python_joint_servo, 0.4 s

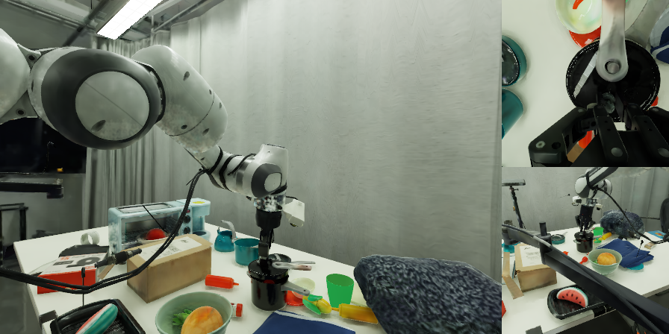R joints -15 43 24 -80 -8 127 -115, 750 71 129, 9 17 -98, -84 -52 -17, 21. Camera 192 -406 429, 72 69 -3, 69 -72 1
arm.servo_j([-0.260, 0.753, 0.418, -1.402, -0.146, 2.215, -2.010])
arm.gripper.move(0.021)

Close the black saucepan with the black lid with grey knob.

arm.servo_j([-0.251, 0.784, 0.410, -1.392, -0.154, 2.236, -2.004])
arm.gripper.move(0.000)
